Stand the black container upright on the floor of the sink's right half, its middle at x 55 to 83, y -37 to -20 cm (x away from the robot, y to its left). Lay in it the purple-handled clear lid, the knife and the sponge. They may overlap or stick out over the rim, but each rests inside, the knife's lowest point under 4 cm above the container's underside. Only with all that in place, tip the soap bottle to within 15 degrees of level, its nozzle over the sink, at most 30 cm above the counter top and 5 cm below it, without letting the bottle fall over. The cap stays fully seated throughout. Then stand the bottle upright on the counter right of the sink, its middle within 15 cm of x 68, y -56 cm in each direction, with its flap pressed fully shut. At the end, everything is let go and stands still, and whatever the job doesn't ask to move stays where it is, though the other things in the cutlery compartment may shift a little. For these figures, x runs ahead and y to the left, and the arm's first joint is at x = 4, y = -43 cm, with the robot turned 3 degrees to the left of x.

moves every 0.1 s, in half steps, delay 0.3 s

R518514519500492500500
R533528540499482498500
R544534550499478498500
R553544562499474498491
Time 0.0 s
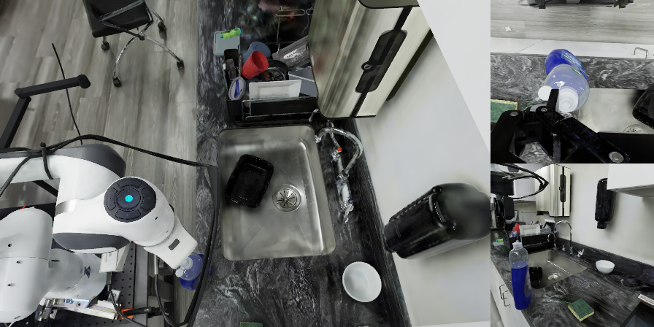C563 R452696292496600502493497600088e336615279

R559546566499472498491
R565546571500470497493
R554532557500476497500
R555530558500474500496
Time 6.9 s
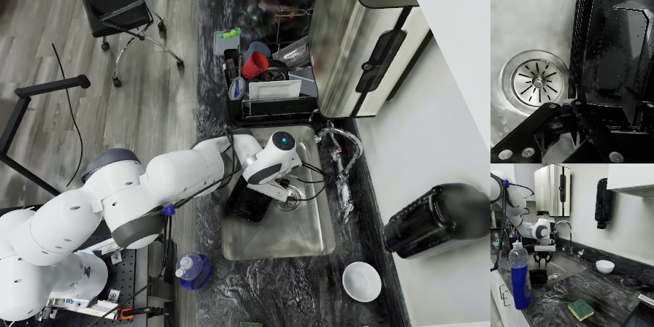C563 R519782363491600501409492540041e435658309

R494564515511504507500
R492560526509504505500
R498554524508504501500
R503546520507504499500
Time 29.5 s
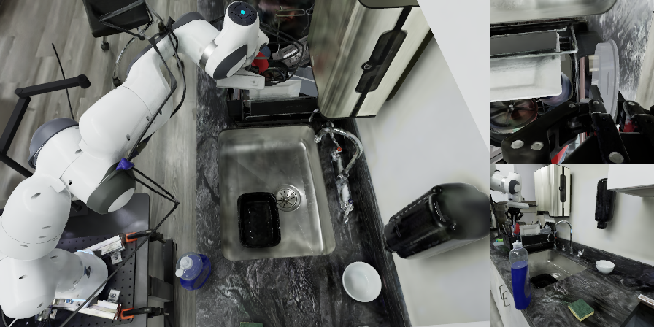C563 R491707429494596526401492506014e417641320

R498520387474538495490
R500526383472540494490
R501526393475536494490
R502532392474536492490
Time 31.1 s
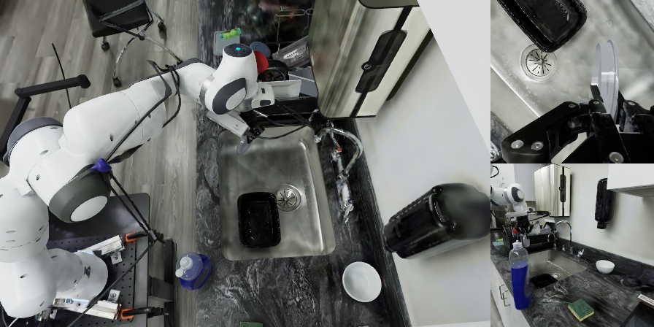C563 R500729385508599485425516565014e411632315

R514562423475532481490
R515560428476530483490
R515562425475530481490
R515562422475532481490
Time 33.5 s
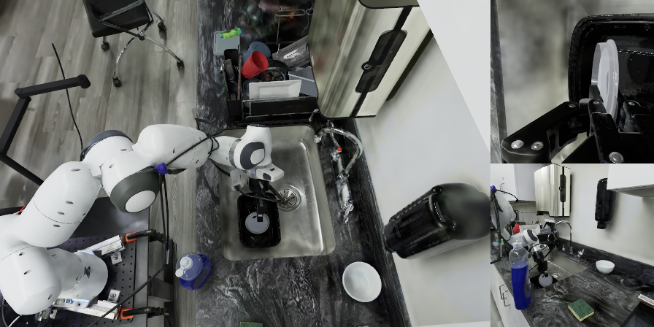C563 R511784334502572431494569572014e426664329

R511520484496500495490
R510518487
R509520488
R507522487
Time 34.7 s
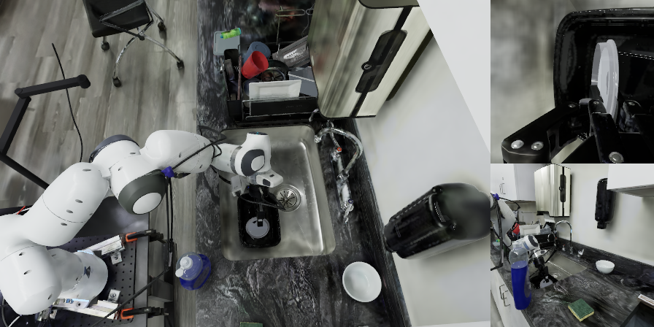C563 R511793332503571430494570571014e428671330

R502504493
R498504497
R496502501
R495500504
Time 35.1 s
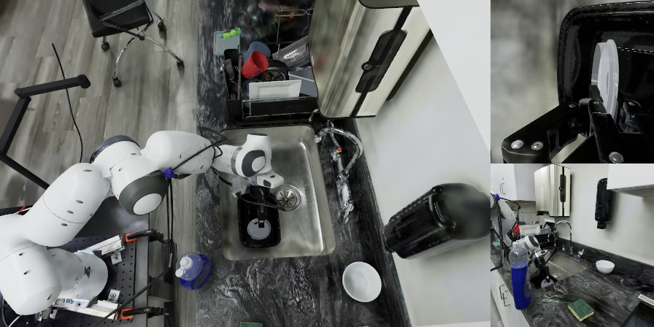C563 R513793330504570429495571570014e428671330

R497498502
R496498501
hold
hold
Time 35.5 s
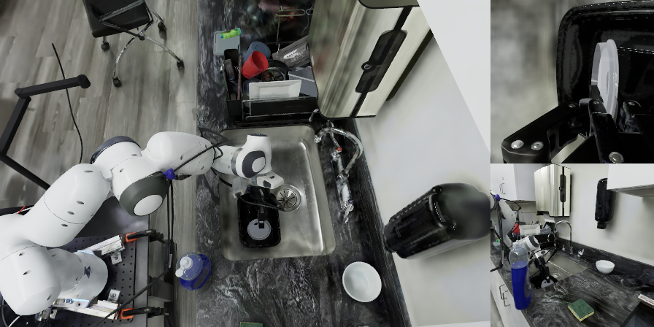C563 R512794330504571429496571570014e428672329

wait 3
R499498498500500500536
R499498498500500500536
R499498498500500500535
R499498498500500500526
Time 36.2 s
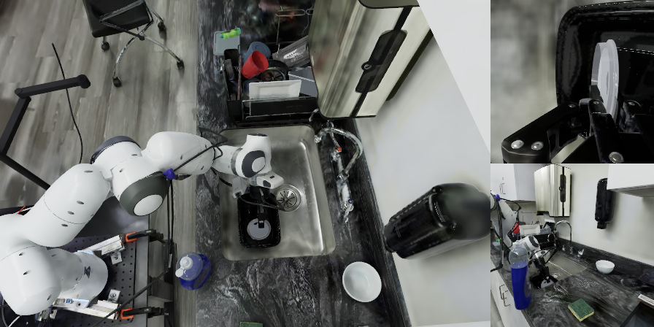C563 R512794330504571429496571570015e428672329

R499498498500500500517
R499498498500500500507
hold
hold
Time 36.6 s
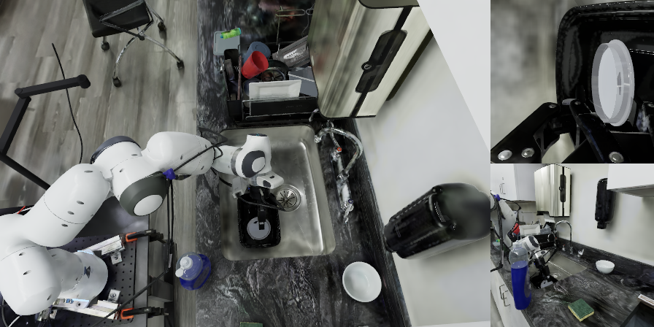C563 R512794330504571429496571570046e428672329

hold
hold
hold
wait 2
R498480520
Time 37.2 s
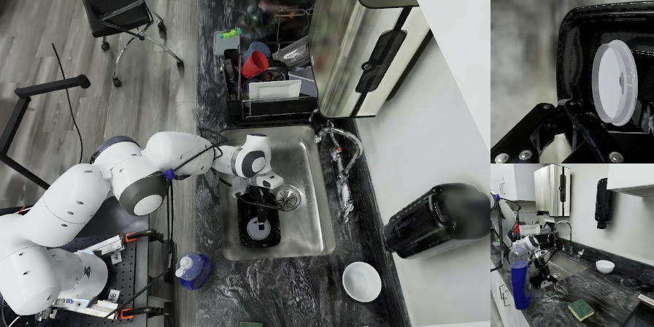C563 R512794330504571429496571570049e428671329

R497462538
R495440559
R492424572501498502500
R484410583504490505500
R479402590509482511500
R472398588514470515500
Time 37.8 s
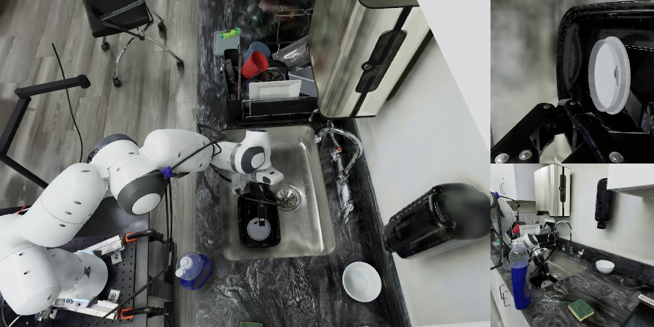C563 R513789335505572431496570572049e427669330

R465398578518462519500
R460398572522458521500
R459402568523454520500
R459404565526452520500
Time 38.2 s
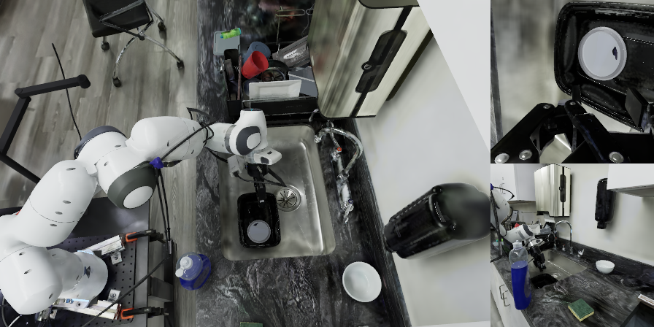C563 R512776349511576436488565575049e423660330

R459408565528452519500
R461408563528452519500
R461410563529454521500
R462410565527454522495
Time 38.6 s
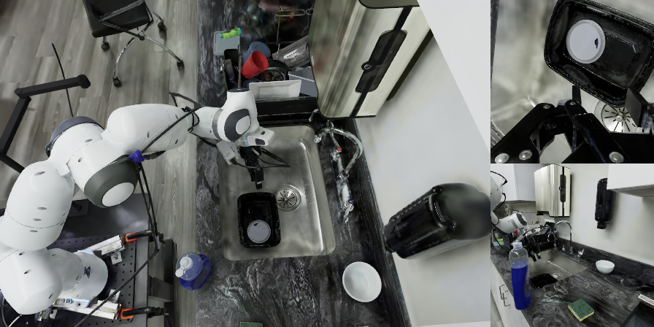C563 R507761361518584449466554577049e417646326

R462412568528454524495
R463412569530454522495
R464414571530454522500
R465414573529454521500
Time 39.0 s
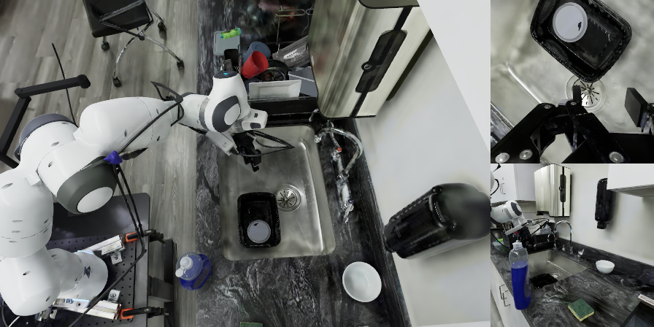C563 R503746372522591465445541573046e411635319

R468412573529454521500
R469414577530454519500
R471414581530452519500
R470416589531452517500
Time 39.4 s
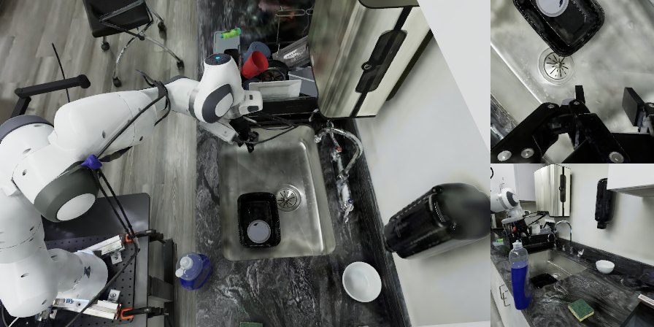C563 R498732383520596483426527562044e406628313

R471418596532452515500
R473428599531456511500
R476438600529460508500
R480450592526464505500
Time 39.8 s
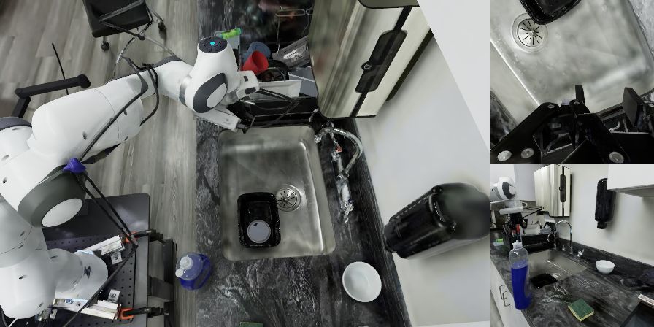C563 R492719395515599500412514546044e403624309

R481458593527466502500
R481464596526468500500
R479464597526470498500
R489474574520478500500
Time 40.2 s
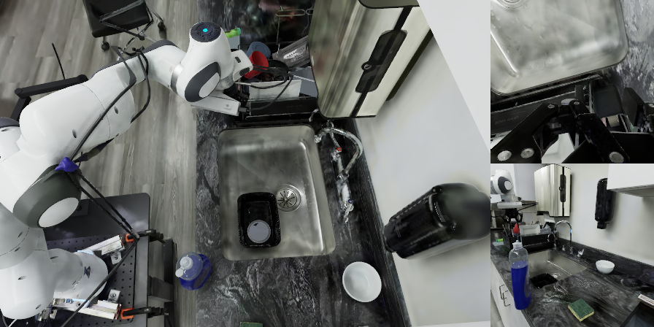C563 R486710408512598514405508529044e401623309

R488476575520478500500
R487478581522476498500
R482478595526474498500
R489486580522478498500
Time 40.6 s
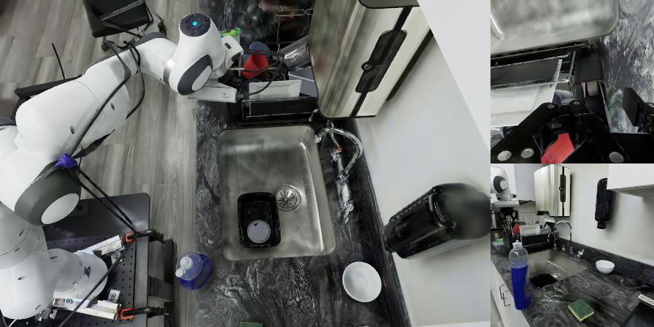C563 R481706419513596525402509517044e400623309

R491494586522478498500
R496500586522478498500
R498502588522478498500
R499504584520480500500
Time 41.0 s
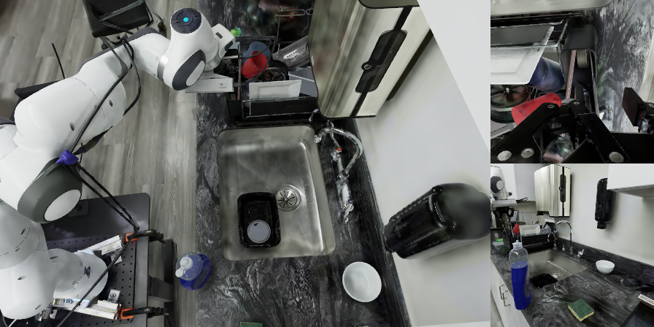C563 R478702428514593533401512508044e400623310

R508502565516486501500
R514502560514488502500
R517502558514488502500
R519502556514490502500
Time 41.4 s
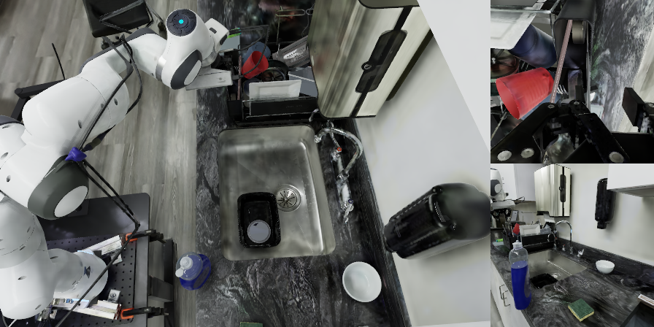C563 R474702438514590542401516499044e402625312

R519502554512490503500
R519504551512492503500
R518502549510492503500
R520502548510492503500
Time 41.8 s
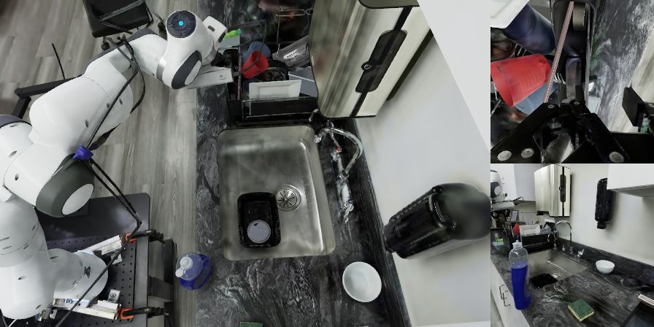C563 R473703443513588546402518495044e403626313

R518502546510492503500
R520502542510494503500
R521502534510494503500
R521502530508496504500
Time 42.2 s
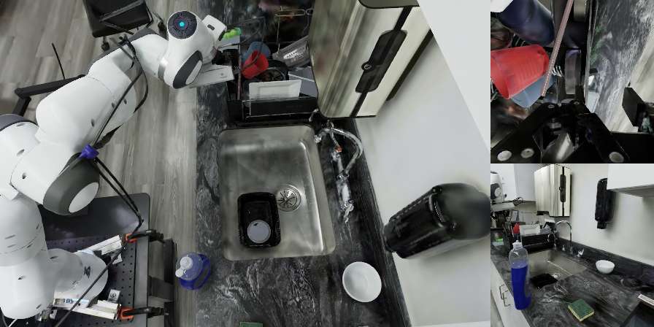C563 R473703446513587548402519492044e404627314

R521502527506498505500
R521500524506498505500
R521500524506498505500
R520498522505498504500
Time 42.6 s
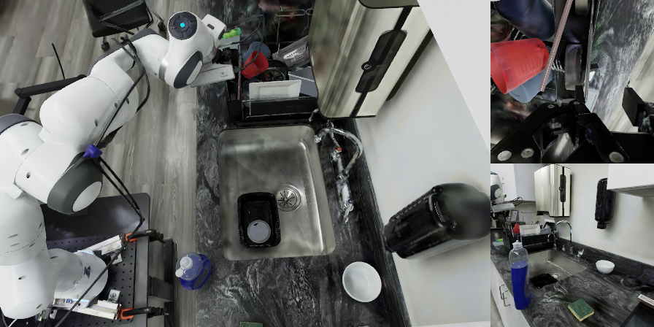C563 R473703448513586549402520491044e405628315

R518496519
R513492513
R506490505
R502490499
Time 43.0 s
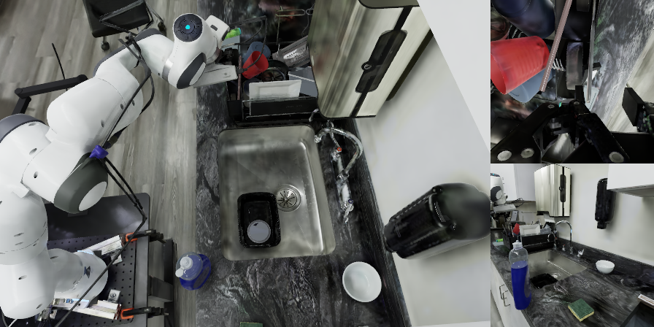C563 R474705450511585551402518490044e407630316

R498494494
R497498492
R497500490
R497500490
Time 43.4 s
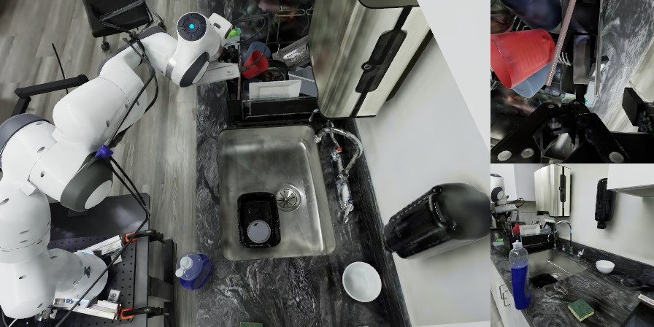C563 R476703452511584553402518491044e408632317

R498498491
R497498492
R497498492
R498498494
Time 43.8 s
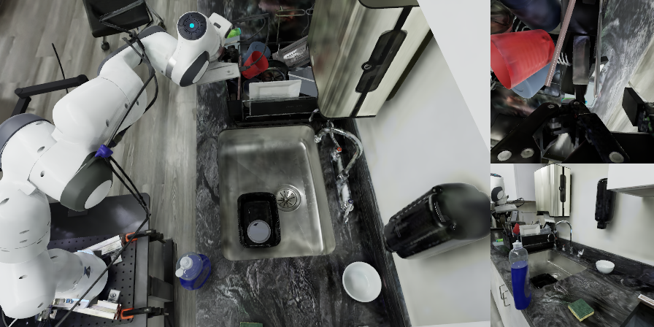C563 R476704452510585552402518490044e408632318

R498498494
R498500494
R496502495
R498504497
R498504497
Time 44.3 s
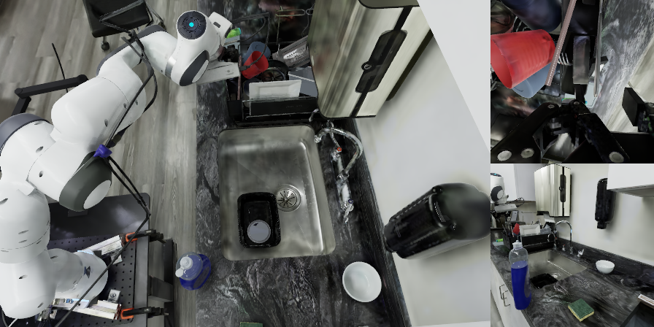C563 R476703451510585552402518490044e408631317

hold
hold
hold
hold
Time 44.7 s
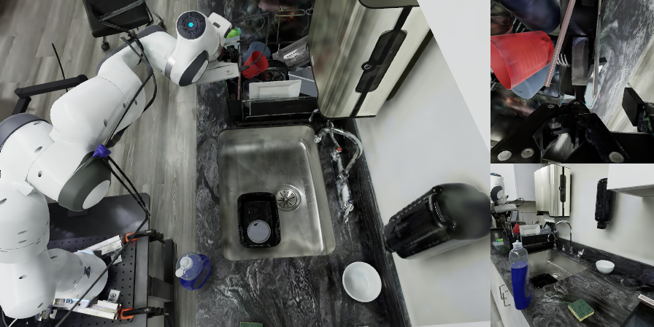C563 R475703451510585551402518490044e408631317

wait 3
R505524516
R509548534
R511566547
R512578561
R516572563
R521560562
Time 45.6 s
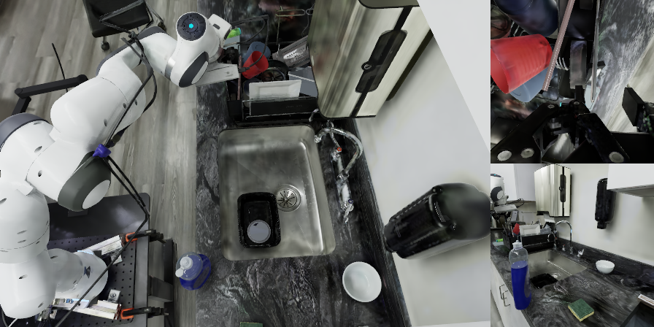C563 R475706451510586551402517490044e408632318

R524538550
R523520540
R522508531502500496460
R519502528502500496460
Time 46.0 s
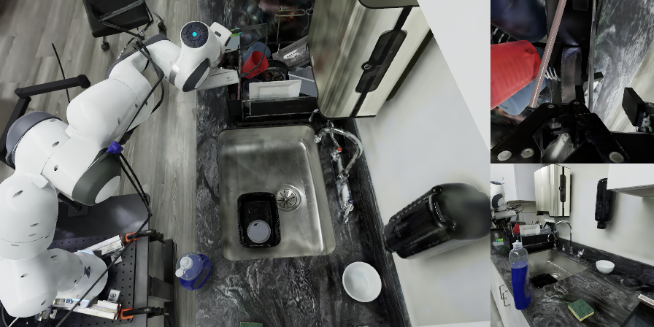C563 R474715455509586551402516490044e410636322

R515504526502500496460
R513506523502500496469
R511504517502500499479
R509500511502502499489
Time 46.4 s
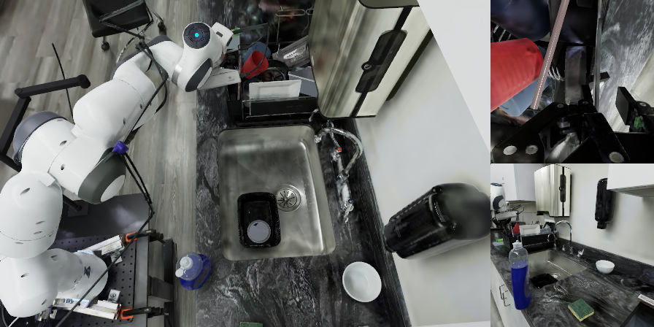C563 R476717457509585551402517490026e411639324

R508496507502502499495
R505498506502500499495
R504500505502500499495
R504502505
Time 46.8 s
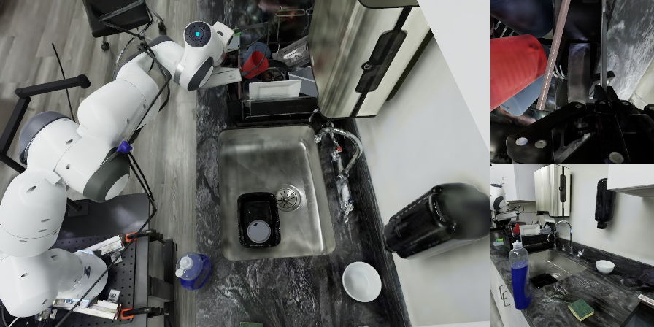C563 R477717459510585551402518490005e412640325

R502502503
R502502503
R502502503
R500480510
R495458516
R493430523
R489410521
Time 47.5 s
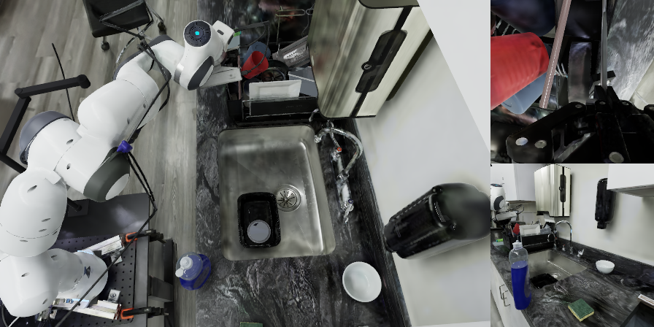C563 R477717460511585552402518491005e412641325

R489384511
R492366499
R493366485
R493368475
